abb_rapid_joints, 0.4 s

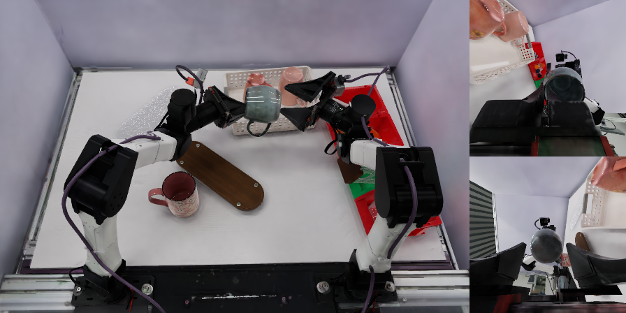R joints 1 103 52 55 -50 90, 432 -146 230, 63 78 5, 6 1 -100, 91. L joints -27 112 66 40 28 -71, 431 -37 197, 57 -82 -8, -18 -22 96, 7. Camera -173 2 946, 52 -1 -86, -1 -100 0
T_ROB_R: MoveAbsJ [0.5,103.4,51.5,55.4,-50.2,90.2], vmax, fine, tool0;
T_ROB_R: g_MoveTo 91.4;
T_ROB_L: MoveAbsJ [-26.9,112.3,66.4,40.4,28.1,-71.4], vmax, fine, tool0;
T_ROB_L: g_MoveTo 7.2;

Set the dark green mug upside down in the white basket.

T_ROB_R: g_MoveTo 91.6;
T_ROB_L: MoveAbsJ [-27.0,112.4,66.5,39.7,27.7,-71.1], vmax, fine, tool0;
T_ROB_L: g_MoveTo 0.0;
